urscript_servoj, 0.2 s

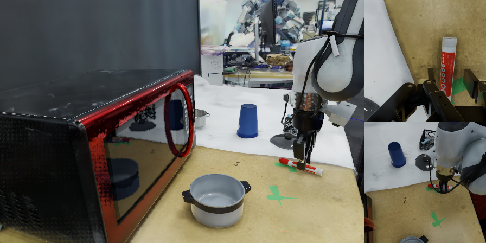R joints -18 41 2 -133 -8 171 -7, 448 -118 21, -6 1 -100, 3 100 0, 44. Camera 316 577 394, 61 -71 -35, -77 -64 -4
servoj([-0.3122, 0.7154, 0.0361, -2.3244, -0.1466, 2.9824, -0.1298])
rq_move(128)

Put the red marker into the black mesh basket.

servoj([-0.3085, 0.7541, 0.0331, -2.2940, -0.1641, 3.0013, -0.1108])
rq_move(126)
